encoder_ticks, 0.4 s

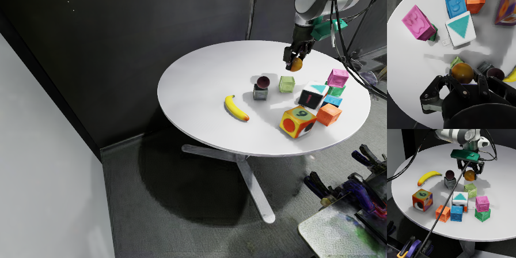R joints -13 35 2 -101 -4 137 -12, 655 -134 123, 1 -4 -100, -6 100 -4, 61. Camera 147 537 533, 66 -24 -71, -42 -90 -8
1905,2441,2068,903,2003,3602,1911,61

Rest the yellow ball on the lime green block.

1889,2496,2082,951,2018,3595,1883,22
